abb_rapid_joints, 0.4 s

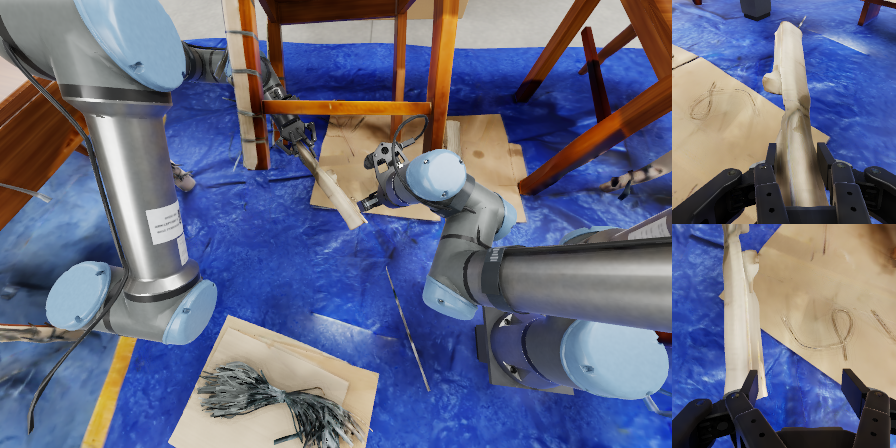R joints -18 -97 -143 -10 75 34, 325 -87 191, 35 23 -91, 55 -83 0, 75. L joints -92 -135 -88 -94 57 152, 484 133 126, -63 -52 -57, -64 77 0, 38. Camera -12 -47 812, 37 9 -92, 11 -99 -5
T_ROB_R: MoveAbsJ [-18.3,-96.8,-143.1,-9.7,75.2,34.4], vmax, fine, tool0;
T_ROB_R: g_MoveTo 74.7;
T_ROB_L: MoveAbsJ [-92.0,-135.0,-87.8,-94.2,56.7,151.9], vmax, fine, tool0;
T_ROB_L: g_MoveTo 37.6;

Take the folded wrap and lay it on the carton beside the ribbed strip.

T_ROB_R: MoveAbsJ [-16.0,-102.5,-135.2,-11.3,76.1,31.8], vmax, fine, tool0;
T_ROB_R: g_MoveTo 74.5;
T_ROB_L: MoveAbsJ [-92.0,-135.0,-87.6,-93.9,57.0,151.6], vmax, fine, tool0;
T_ROB_L: g_MoveTo 0.0;
